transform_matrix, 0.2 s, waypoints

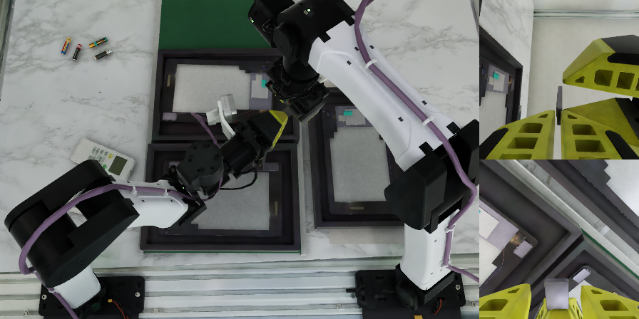R 319 -87 162, -1 0 -100, -78 -63 1, 35. L 300 -68 151, 63 -78 -2, 1 -2 100, 3. Camera -1 -2 856, 30 2 -95, -2 -100 -3
right matrix: 0.626 -0.780 -0.007 0.319 -0.780 -0.626 -0.001 -0.087 -0.004 0.006 -1.000 0.162; gripper: 0.035
left matrix: 0.776 0.012 0.630 0.300 0.630 -0.020 -0.776 -0.068 0.003 1.000 -0.023 0.151; gripper: 0.003

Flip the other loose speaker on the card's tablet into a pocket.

right matrix: 0.626 -0.780 -0.006 0.319 -0.780 -0.626 0.000 -0.087 -0.004 0.005 -1.000 0.162; gripper: 0.033
left matrix: 0.777 0.012 0.630 0.300 0.630 -0.023 -0.776 -0.068 0.005 1.000 -0.025 0.151; gripper: 0.000
